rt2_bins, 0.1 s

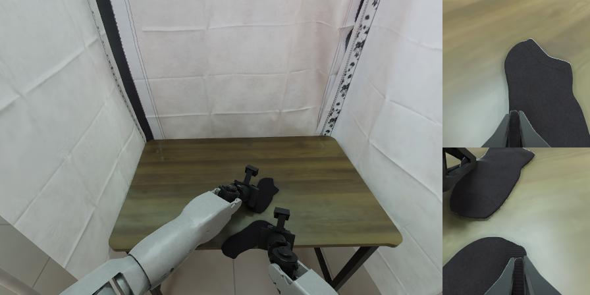R 556 -110 25, 81 -10 -58, -18 -98 -8, 9. L 725 -62 25, 63 -51 -59, -59 -81 7, 9. Base. Camera 155 58 720, 77 1 -64, 1 -100 -1

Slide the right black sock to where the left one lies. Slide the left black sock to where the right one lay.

0 133 115 133 125 125 121 255 127 125 129 128 127 127 254 128 128 128
